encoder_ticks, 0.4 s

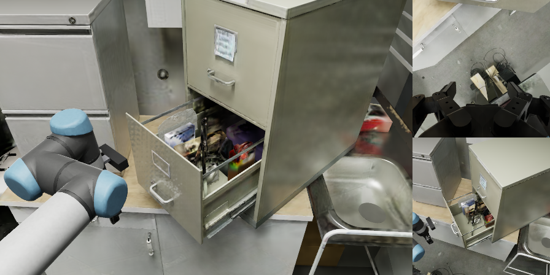R joints -202 -117 118 -94 -92 18, 338 -4 307, 3 -5 -100, -64 -77 2, 85. Camera -208 -288 976, 79 3 -61, 4 -100 0
-254,722,3390,976,1000,2249,85

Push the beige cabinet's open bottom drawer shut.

-227,753,3455,747,929,2262,85
